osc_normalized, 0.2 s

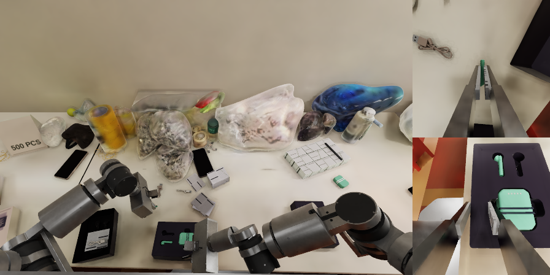R 247 86 52, 0 62 -79, 100 -2 -1, 24. L 413 234 54, 3 -21 -98, -92 -38 5, 5. Base. Camera 81 -3 829, 68 2 -74, 1 -100 -2

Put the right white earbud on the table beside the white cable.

[0.000, 0.000, 0.000, 0.000, 0.000, 0.000, 1.00, 0.124, 0.237, -0.144, 0.033, -0.066, 0.187, 0.98, 0.000, 0.000, 0.000]
